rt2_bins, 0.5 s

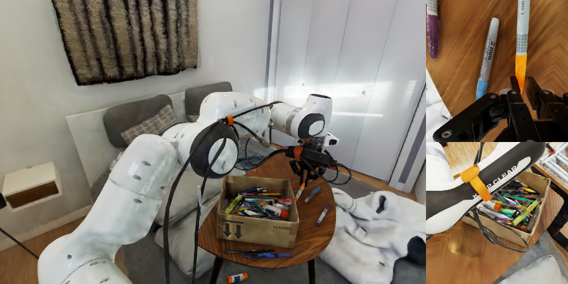R 717 -213 38, -2 0 -100, 1 100 0, 10. Camera -60 -333 586, 73 52 -45, 57 -82 -3

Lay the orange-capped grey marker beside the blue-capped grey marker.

0 128 128 119 128 128 128 254
